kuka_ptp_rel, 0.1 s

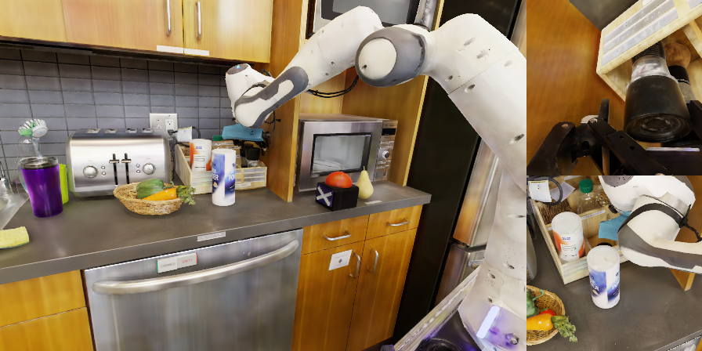R joints 20 42 -17 -75 -23 128 75, 802 20 139, 29 -45 -84, 81 58 -2, 73. Camera -50 658 367, 74 -60 -29, -62 -79 5

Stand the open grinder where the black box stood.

PTP_REL {A1 0.00, A2 0.32, A3 -0.05, A4 0.40, A5 0.03, A6 -0.35, A7 0.08}
